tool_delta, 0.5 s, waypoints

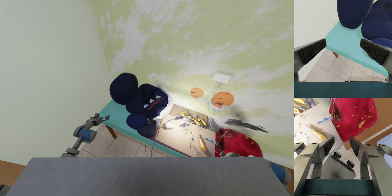R 561 835 169, 31 93 22, 57 0 -82, 47. L -404 787 519, -1 67 75, 100 0 2, 93. Base. Camera 1011, 0 73 69, 100 1 0

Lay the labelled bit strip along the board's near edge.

R500500500500500500501 L500499500500500500500 B524506512
